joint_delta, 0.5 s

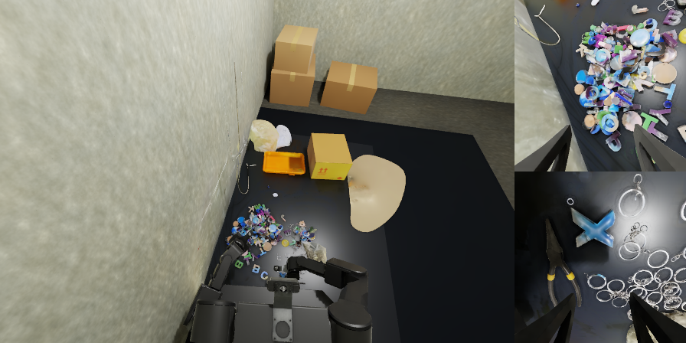R joints -37 25 88 -75 -30 25 62, 306 -122 70, 0 -9 -100, 100 1 0, 53. L joints 5 -18 -16 100 -1 -21 -53, 433 172 236, 67 -15 -72, -57 -73 -38, 59. Camera -53 69 1472, 62 3 -79, 5 -100 0

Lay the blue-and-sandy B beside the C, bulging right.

R459595492481487562451501 L555488449444531410440501
